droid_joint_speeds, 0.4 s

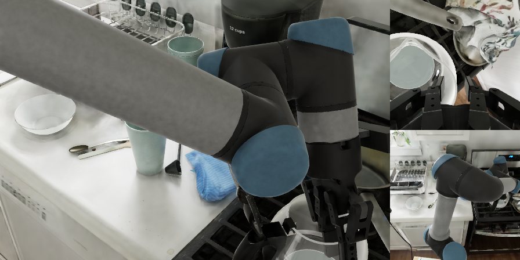R joints -217 -72 103 -127 -118 -14, 486 -337 167, -20 -43 -88, -35 -80 48, 32. Camera 68 -519 684, 52 60 -61, 75 -66 0

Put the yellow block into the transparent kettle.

[0.12, -0.07, -0.19, 0.31, -0.01, 0.14, 0.29]
